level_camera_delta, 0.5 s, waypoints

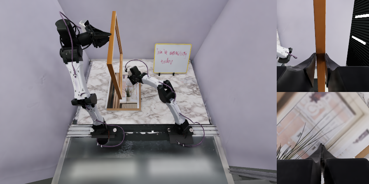R -57 931 644, -48 74 47, 69 -2 73, 0. L -150 374 545, 85 1 52, 0 -100 1, 20. Camera 959, 1 87 49, 100 -1 0

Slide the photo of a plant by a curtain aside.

R455504466494501498500 L500500500500500500480
